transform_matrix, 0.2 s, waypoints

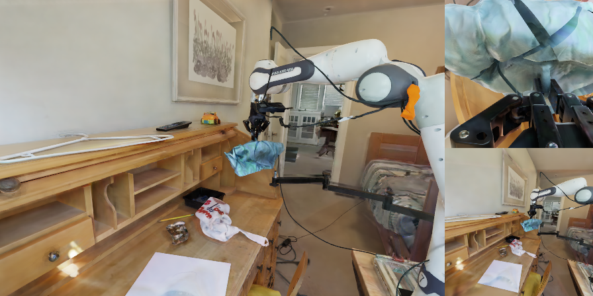R 582 -414 384, 8 -13 -99, 79 61 -2, 9. Camera 403 610 550, 31 -93 -21, -95 -32 3
matrix: -0.603 0.794 0.081 0.582 0.783 0.608 -0.131 -0.414 -0.153 -0.016 -0.988 0.384; gripper: 0.009

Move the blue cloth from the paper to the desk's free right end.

matrix: -0.630 0.772 0.081 0.589 0.766 0.636 -0.093 -0.448 -0.124 0.004 -0.992 0.370; gripper: 0.000
